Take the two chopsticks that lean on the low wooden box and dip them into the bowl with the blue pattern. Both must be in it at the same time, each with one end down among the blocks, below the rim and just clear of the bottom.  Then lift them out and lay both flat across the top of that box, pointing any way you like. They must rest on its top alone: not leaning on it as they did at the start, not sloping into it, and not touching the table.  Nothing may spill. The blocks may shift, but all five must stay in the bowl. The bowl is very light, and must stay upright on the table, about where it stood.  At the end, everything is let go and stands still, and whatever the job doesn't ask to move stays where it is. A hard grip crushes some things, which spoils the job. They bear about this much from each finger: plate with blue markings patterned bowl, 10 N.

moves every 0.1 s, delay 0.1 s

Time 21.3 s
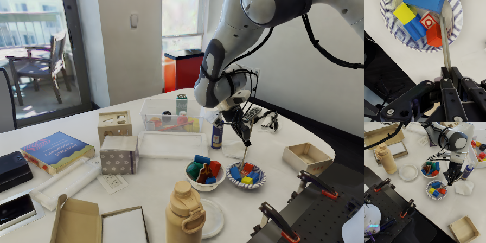C527 R567628445549585480485531594009e548490372

R501498501
R502498499
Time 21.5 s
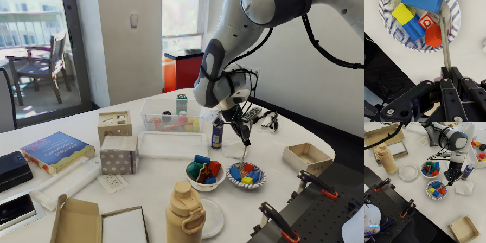C527 R567628446549585480485531594009e548490372

R502498499
R501499498
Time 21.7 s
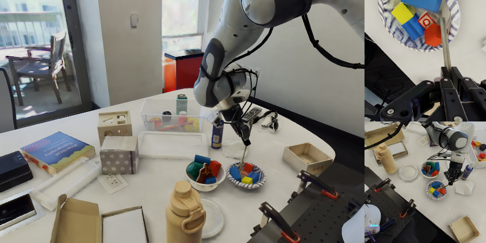C527 R567628446549585480485531594009e548490372

R501499498
R500499498
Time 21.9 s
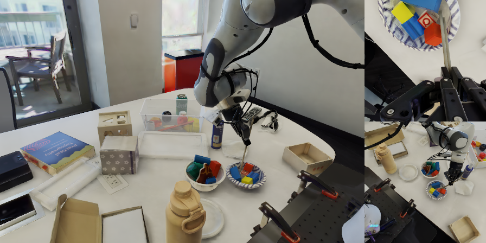C527 R568628446549585480485531594009e548490372

R500499498
R500499498
R500499498
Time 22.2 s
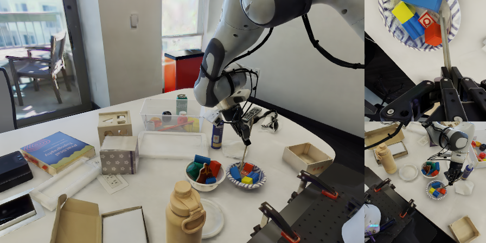C527 R568628446549585480485531594009e548490372

hold
hold
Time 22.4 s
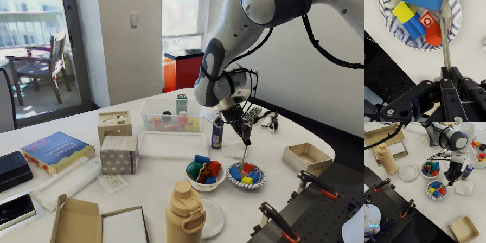C527 R568628446549585480485531594009e548490372

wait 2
R500497500
R500494501
R501487504
R501480506
R501473507
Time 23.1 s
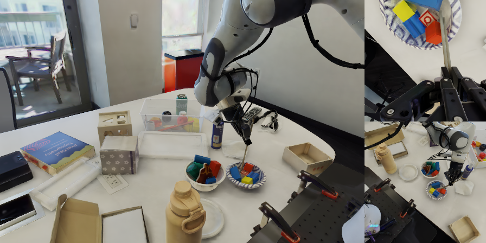C527 R568627446549584479485532594009e549490372

R500469507
R500458506
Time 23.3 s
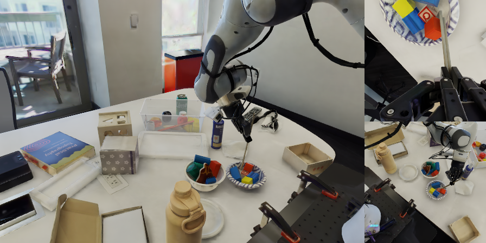C527 R568624448549585479485532594009e549489372

R501449505
R507449505500498503491
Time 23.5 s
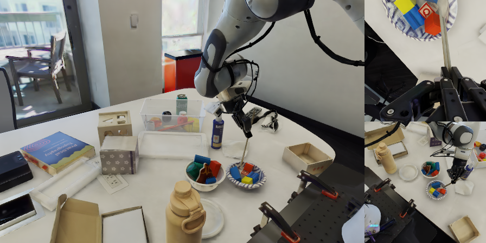C527 R568619449549585479486532594009e550486371

R512453506499498506491
R525471508497497513491
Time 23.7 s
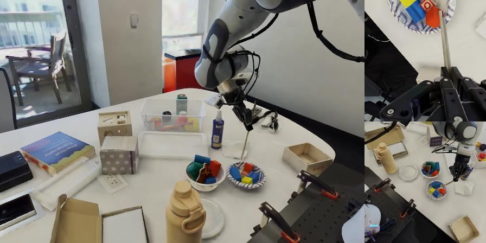C527 R569610452547586479484531594009e553482370

R537488509495496518491
R546503512494497523491
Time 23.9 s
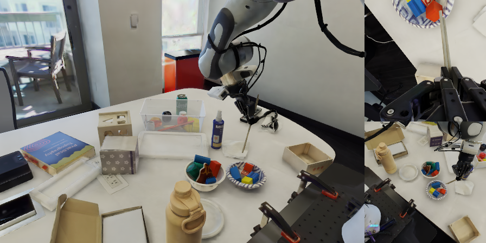C527 R571607453544587478481532593009e556479370

R547512515494497527491
R545516517494497529491
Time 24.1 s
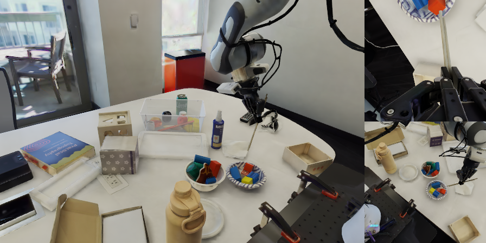C527 R579608455535590475477534591009e562477374

R541516518495496529491
R538515520496496529491
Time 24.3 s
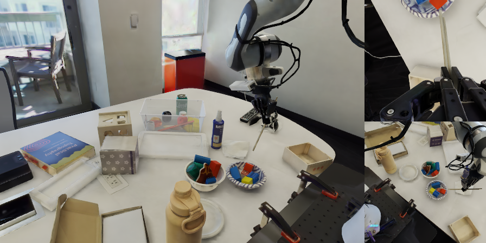C527 R590611457518594470469535589009e571477381

R536514523496496528491
R536514525495496528491
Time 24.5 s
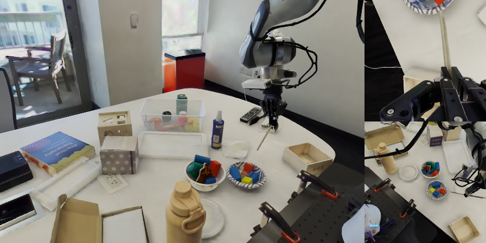C527 R595613459508595469464532588009e577478385

R538516526494496527491
R540519524494496526491
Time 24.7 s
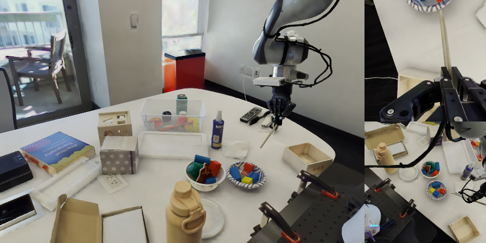C527 R602614462491593465457528586009e587481391

R541521522494496526491
R541521514494496526491
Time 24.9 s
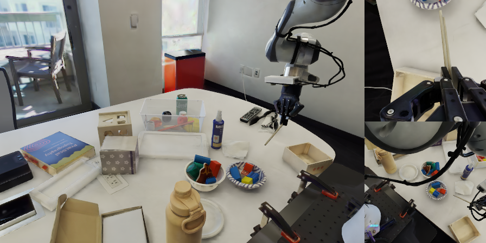C527 R608615464482591463453525584009e593484394

R541520508495496526491
R542517497495496526491
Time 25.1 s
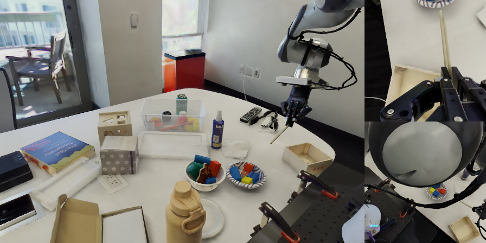C527 R616618464468585459446520582009e604491399

R542514489496496526491
R540513483497496525491
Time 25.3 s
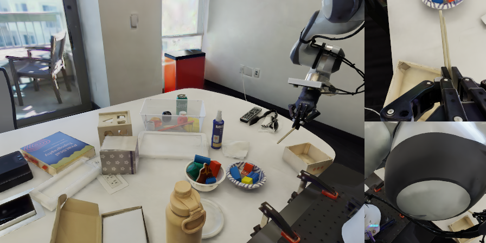C527 R622620462457579456442514580009e612497401

R538514480497496524491
R530520484498497519491
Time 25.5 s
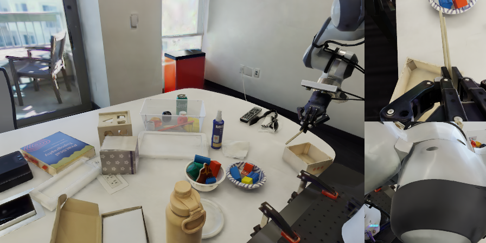C527 R629621457448572454439507579009e620502402

R522526490498498514491
R512530497499499508491
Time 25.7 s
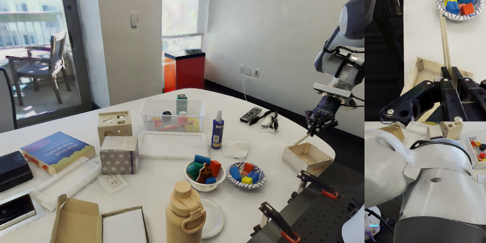C527 R632623455443567453438502578009e625505402

R506531501499499504491
R502525504
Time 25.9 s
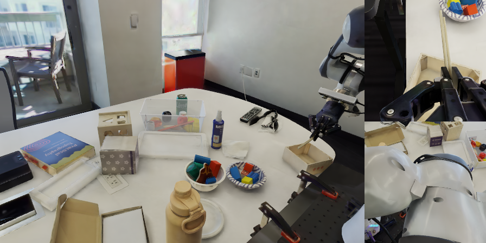C527 R634628453440564452437499578009e628511403

R501519505
R502511505
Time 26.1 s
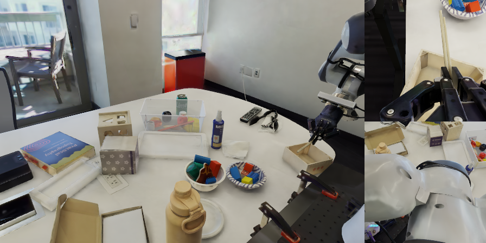C527 R634631453440564452436499577009e629514403

R503506504
R504503503
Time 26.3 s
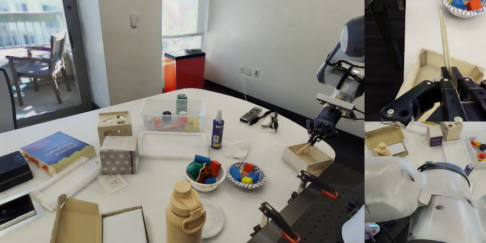C527 R634632454440564451436499577009e629516403

R504503503
R504503502
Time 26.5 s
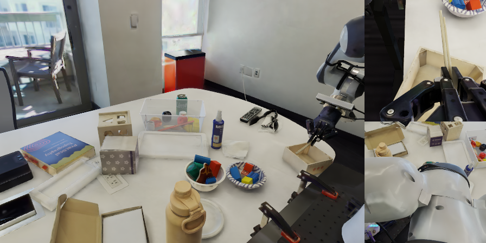C527 R634632454440564451436498577009e629516403

R504503502
R503503501
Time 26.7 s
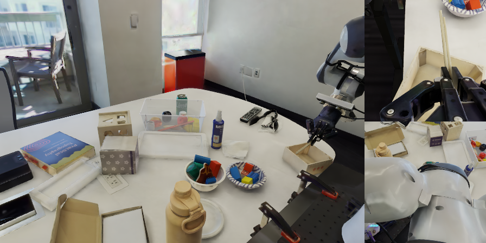C527 R634632454440564452436498577009e629516403

R502503501
hold
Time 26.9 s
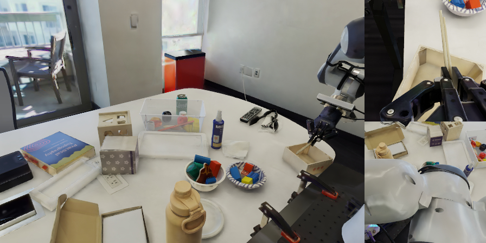C527 R634632454439564452437498577009e630517403

hold
hold
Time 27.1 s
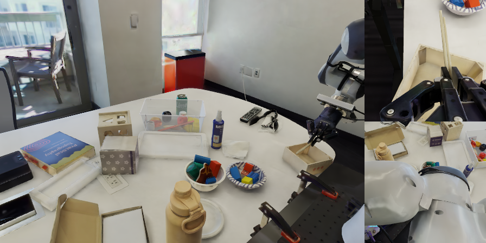C527 R634633455439563452437499578009e630517403

hold
R501499498
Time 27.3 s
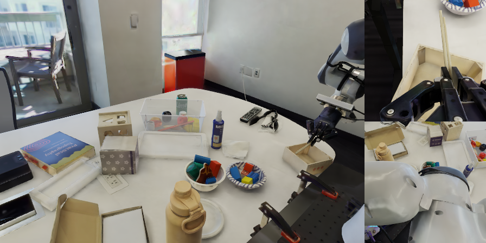C527 R634633455439563452438499578009e630517403

R501499498
R501499498
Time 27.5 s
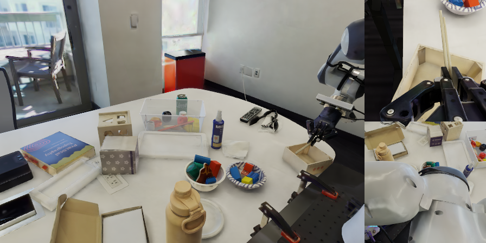C527 R634633455440564452437499578009e630517403

hold
hold
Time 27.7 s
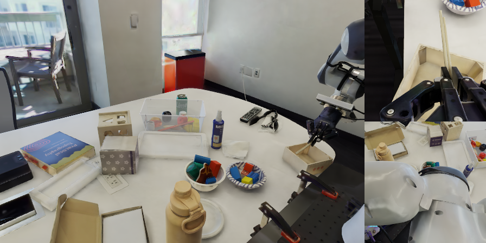C527 R635633455440564452437500578009e630518403

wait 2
R500505499
R500512499
R500519499
R501526500
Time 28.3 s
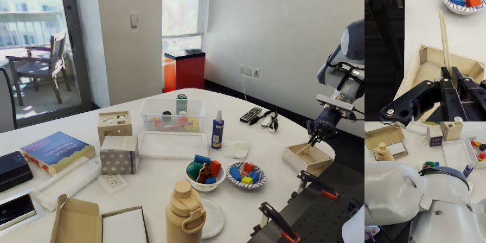C527 R635633454440563451437500578009e630518403

R502526502
R503525504
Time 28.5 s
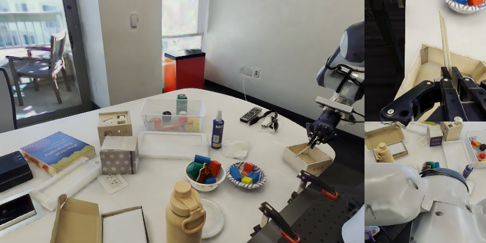C527 R634636453440563451437501578009e630520404

R503520505
R503516506
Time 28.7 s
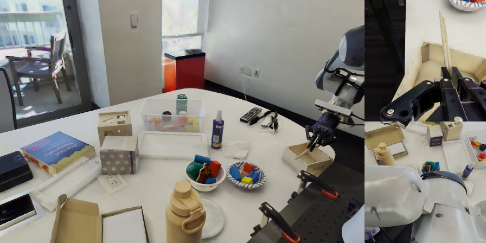C527 R634639453440562450437501577009e630522404

R503512507
R503510507
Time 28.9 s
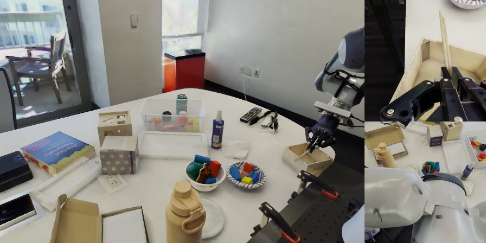C527 R634640453440562450436501577009e630524404

R503508506
R503508505
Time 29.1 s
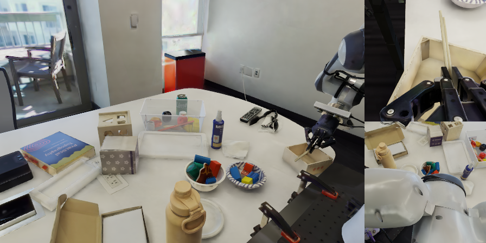C527 R634640453440563450436501577009e631524404

R503507505
R502507505
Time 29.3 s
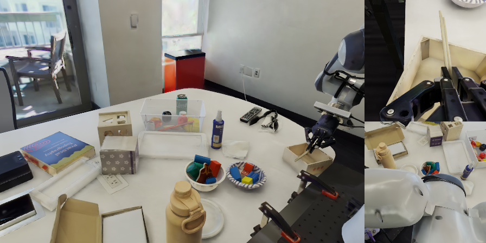C527 R634641453440563450436501577009e631525404

R502506504
R501505503
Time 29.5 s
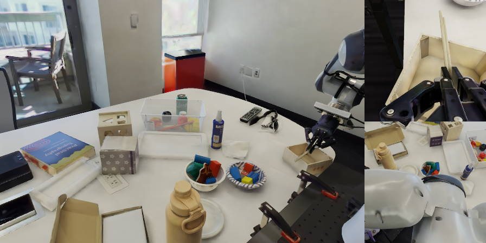C527 R635641454440563451437500577009e631525404

R500503502
hold
